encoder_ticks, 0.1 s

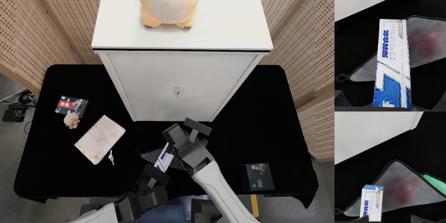R joints 38 92 91 -74 18 57, 261 -69 179, 39 -10 -92, -36 -93 -5, 73. L joints -66 67 38 -28 -29 -30, 163 41 69, 65 -24 -72, -43 -90 -8, 52. Camera 149 -8 901, 37 1 -93, 7 -100 1
2482,3098,3087,1204,2258,2700,73,1297,2807,2485,1731,1713,1711,52

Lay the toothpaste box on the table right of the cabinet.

2498,3124,3103,1169,2241,2752,73,1267,2856,2526,1794,1652,1688,11
